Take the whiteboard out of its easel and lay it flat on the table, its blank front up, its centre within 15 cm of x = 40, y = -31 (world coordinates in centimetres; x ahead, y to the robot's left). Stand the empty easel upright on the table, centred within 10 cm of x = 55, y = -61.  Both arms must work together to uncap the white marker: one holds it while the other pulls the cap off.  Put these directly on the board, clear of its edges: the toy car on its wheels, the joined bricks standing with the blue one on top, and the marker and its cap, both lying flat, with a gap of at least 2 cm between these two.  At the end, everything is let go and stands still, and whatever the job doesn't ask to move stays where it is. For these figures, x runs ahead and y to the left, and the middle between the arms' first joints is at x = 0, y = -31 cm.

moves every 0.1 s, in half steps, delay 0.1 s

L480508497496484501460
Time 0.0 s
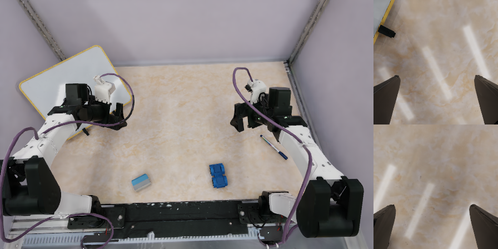C560 R550684363458563565589515543095 L426689364537574556591484461094

L460514494493468504460
L437524489488448505460
L417526488486432507484
L403520491487420509489
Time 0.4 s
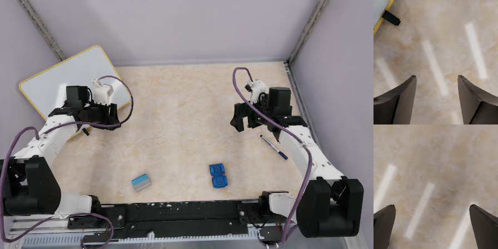C560 R550684363458563565589515543095 L421693362529579555595484473047

L401514494491416512500
L401512494491414512500
L399516492491412512500
L395518491489412512500
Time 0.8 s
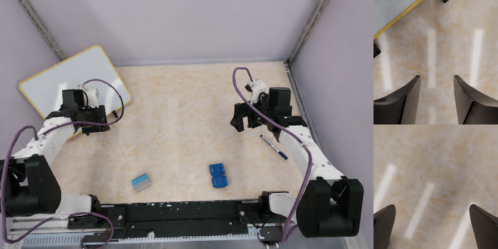C560 R550684363458563565589515543095 L409697360504584553599490509041

L396526487487412511500
L404526487485420511500
L414516489489428510500
L438498499498448510500
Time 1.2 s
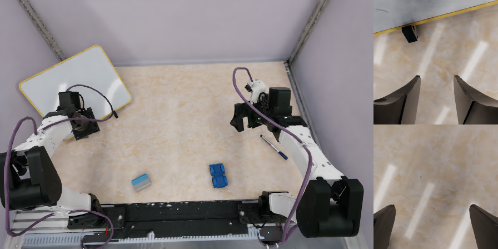C560 R550684363458563565589515543095 L396703356481589542589497546041

L457486508502466507500
L474482512505480505500
L480482514505488505500
L483482512505490505500
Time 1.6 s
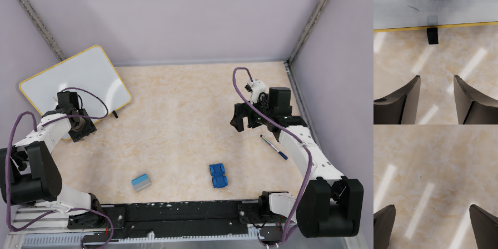C560 R550684363458563565589515543095 L392704355474589537582500558041

L483484512505490505500
L485486511503492503500
L488492505
L494498501
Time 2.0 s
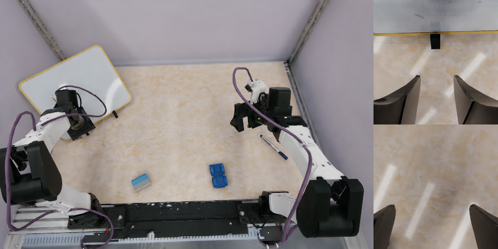C560 R550684363458563565589515543095 L390702357471588538579501561041

hold
hold
hold
hold
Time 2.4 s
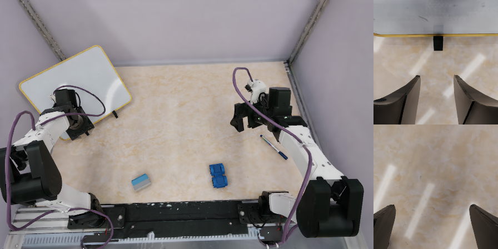C560 R550684363458563565589515543095 L389702357470588537579501562041

hold
L492528515
L481558528
L477566536502504500489
L476558537506504501489
L483536535510506502492
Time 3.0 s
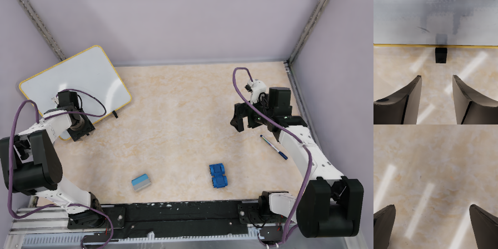C560 R550684363458563565589515543095 L387710358470590533578503563034

L488528532510508502500
L495522521508508500500
L499514514506508499500
L502506509506506499500
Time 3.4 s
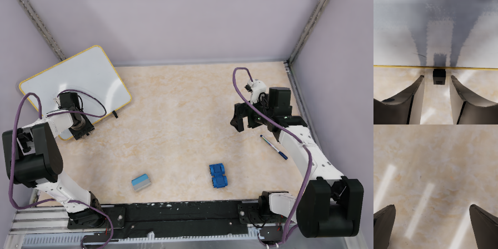C560 R550684363458563565589515543095 L385714362469589535578502563030

L503504505504506499500
L503506503502506499500
L504506501502506499500
L504506499502506499470
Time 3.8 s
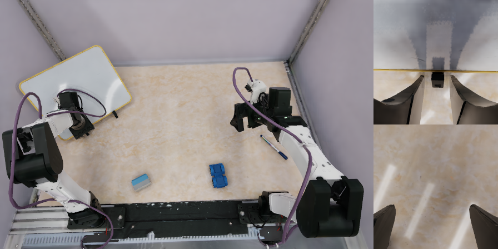C560 R550684363458563565589515543095 L385714363469588536578501563030

L503506497500504500470
L502504499500504500482
L503502497500502500488
L503502497500502500488
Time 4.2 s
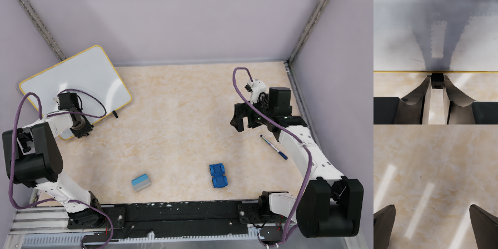C560 R550684363458563565589515543095 L385715363470588537579500562013

L503502497500502500488
L503502497
L503502497
L519502498498492500490
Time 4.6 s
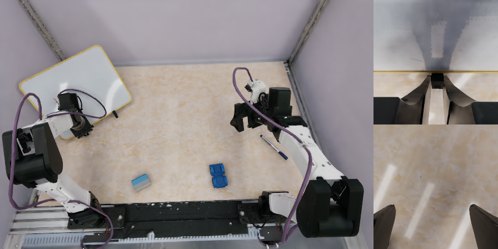C560 R550684363458563565589515543095 L385715363470587538579500561013

L537502499498482500490
L557502502498466500490
L576502502496454499490
L580502503496446499490
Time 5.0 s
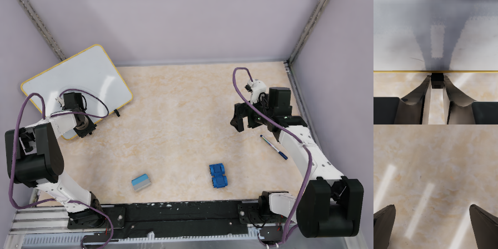C560 R550684363458563565589515543095 L389715364467587537575500566013

L575502504494442499490
L572502509494438499490
L569502511494436499490
L567502514496434499490
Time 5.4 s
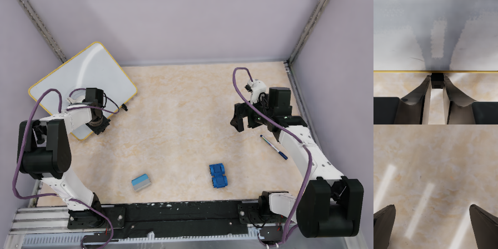C560 R550684363458563565589515543095 L402715367461587530561500579013

L564502516496434501490
L562500517496434501490
L559500521496434501490
L550500516495438503490
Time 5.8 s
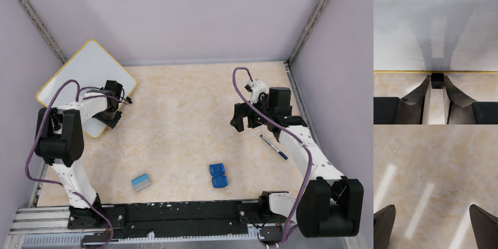C560 R550684363458563565589515543095 L413715373455587519540500592013

L542500512495442503490
L525500500495456503490
L511500488495470503490
L500500482495478503490
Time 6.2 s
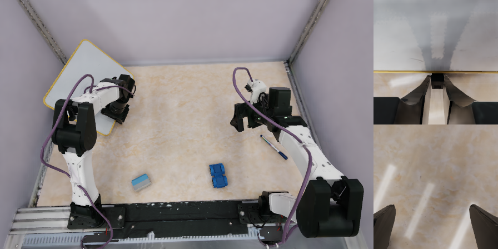C560 R550684363458563565589515543095 L419715378453588510521500598013

L500500484497484503490
L499500485495486505540
L499500485495488505540
L499500485495490505535
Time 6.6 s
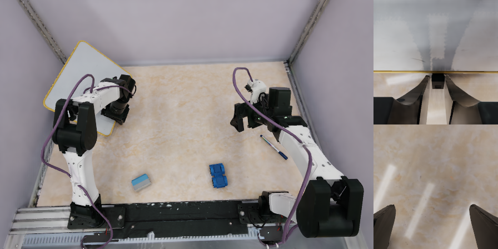C560 R550684363458563565589515543095 L419715377452588508516500599033

L498492493497494503500
L497488497
L496490501
L496494501
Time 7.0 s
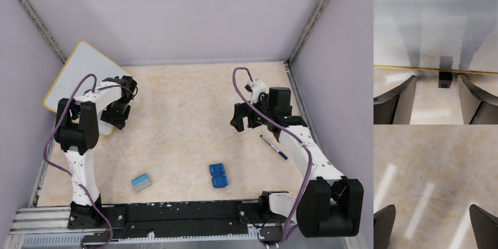C560 R550684363458563565589515543095 L420715376451587504512502599052

L496496501
L495496503
L495496505
L497498505
L497498503
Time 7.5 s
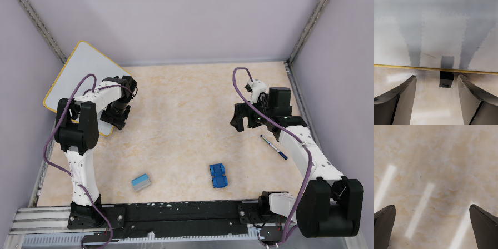C560 R550684363458563565589515543095 L420715375451587504512503599052

hold
hold
hold
hold
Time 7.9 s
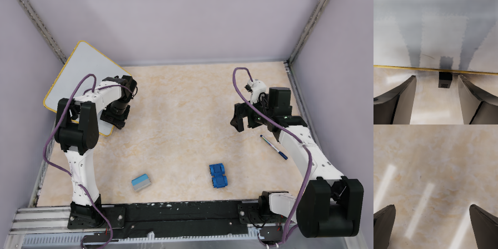C560 R550684363458563565589515543095 L419715376451587504512502599052

L507476504504502499500
L517454508509502498500
L525422500514502495492
L531394489519504490492
L507384465535508476494
L480390446548512462500
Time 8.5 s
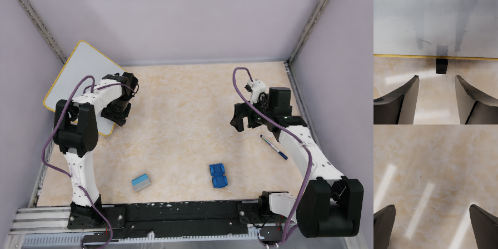C560 R550684363458563565589515543095 L422708376452587509515497599044

L458414426558518450500
L448428444568522442500
L450438467577530445500
L460438480584540451500
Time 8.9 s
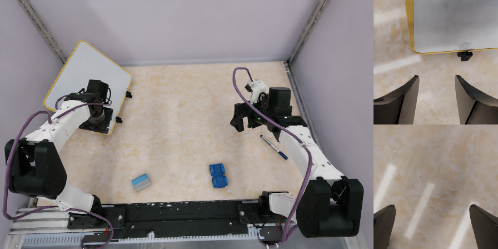C560 R550684363458563565589515543095 L412695360469590531514472595044

L463436493589552466500
L463432501593562482500
L464432512594568502500
L465434518596572519500
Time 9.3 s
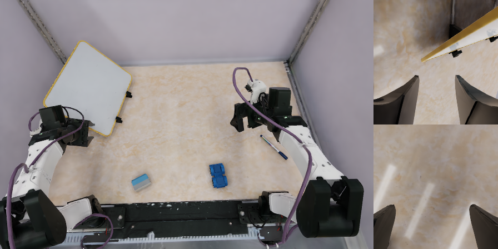C560 R550684363458563565589515543095 L400690352488577562515439578044

L469436525594572537500
L471434528595572550500
L471432528592568560500
L471434524590564563500
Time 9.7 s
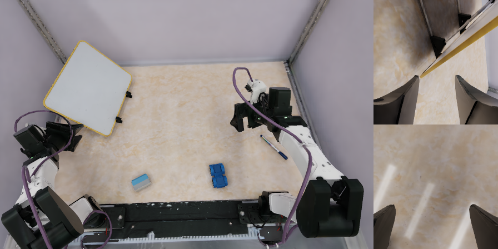C560 R550684363458563565589515543095 L390688352497551586535420548044

L475438519585558564500
L481436512581554563500
L488436507572548559500
L496436501563544555500
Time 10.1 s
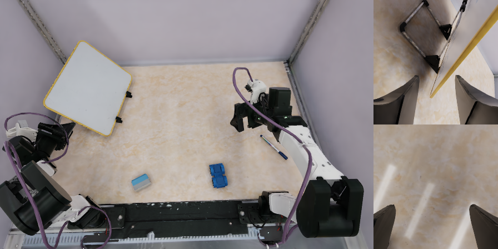C560 R550684363458563565589515543095 L381686355506523597556419516044

L510442494549536545500
L521450491535528535500
L525458490523522524500
L525470490515518516500
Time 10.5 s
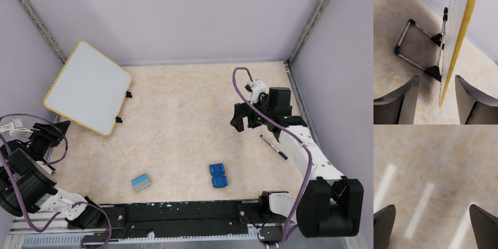C560 R550684363458563565589515543095 L379682357514506599569428495044

L523480489510514511500
L521482489510512509500
L517484490508510508500
L515488491507508506500
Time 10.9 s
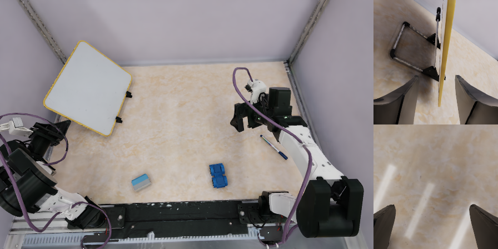C560 R550684363458563565589515543095 L380680356518503598572431489044

L508492494503504503500
L505496497
hold
hold
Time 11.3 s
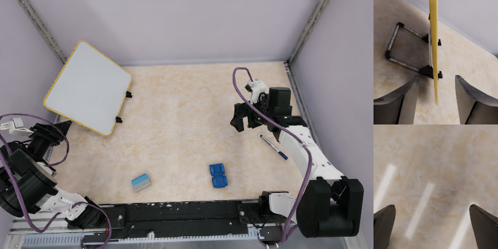C560 R550684363458563565589515543095 L382678355521501598573433485044

hold
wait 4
L505506536
L514508569
L516510601499496498500
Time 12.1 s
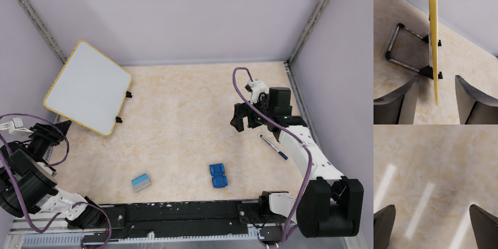C560 R550684363458563565589515543095 L382678356520501598573433485044

L514508619
L498502609502490500480
L491500597501488502480
L486498565501488502486
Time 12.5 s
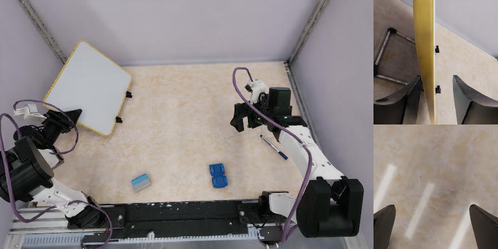C560 R550684363458563565589515543095 L388680371523502597572432485032

L486498540501490502500
L488500522500494500500
L490502514
L493502511
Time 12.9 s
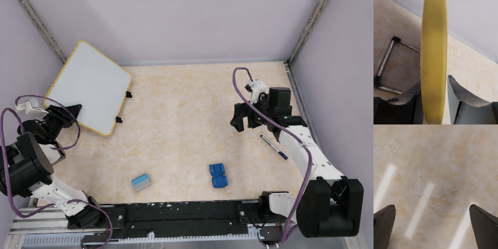C560 R550684363458563565589515543095 L386680375519502598573432487025

L494502507
L496502507500500500475
L498502508500500500475
L498502508500500500486
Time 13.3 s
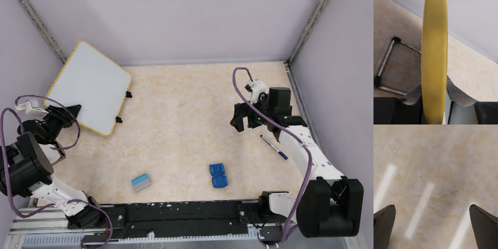C560 R550684363458563565589515543095 L387680375519502598573432487009

L496504509
L496504509
L496504509
L491464510508500510498
L489424512518500521498
L487406509519498523498
L491392504521498524498
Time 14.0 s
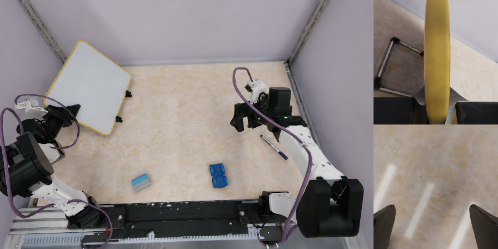C560 R550684363458563565589515543095 L386679376519502598573433487003

L492404500514498518498
L494422501507498512498
L494438501506498510498
L494450501508498510498
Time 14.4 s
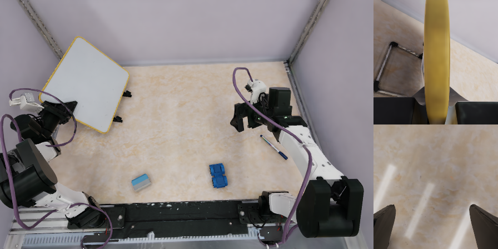C560 R550684363458563565589515543095 L386674376518504598574433489003

L495448503511500513498
L495440505517502514498
L494434507520502517498
L494436507520502517498
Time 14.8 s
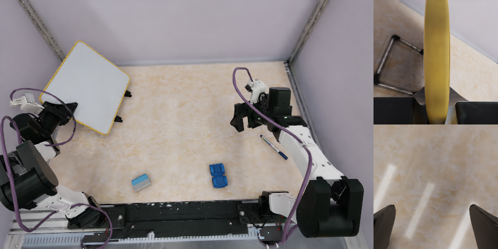C560 R550684363458563565589515543095 L386675375517508598572431493003

L495438505520502517498
L495448503517502514498
L498464501512500509498
L500484500507502506498
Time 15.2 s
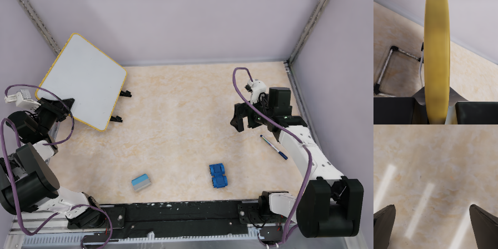C560 R550684363458563565589515543095 L385669376517503599576436489003

hold
hold
hold
L500504500
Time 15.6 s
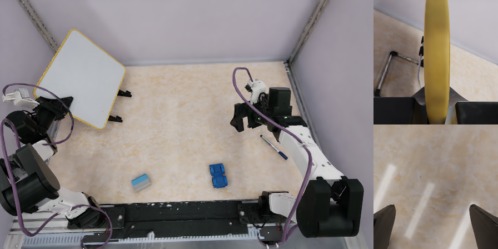C560 R550684363458563565589515543095 L385667376517501598577438487003

L498506501
L498506501
L498506501
L498506501
L498506501
L498506501
R485512468491504494489 L529508499494508490498
R471526435482510489489 L561512494488518483498
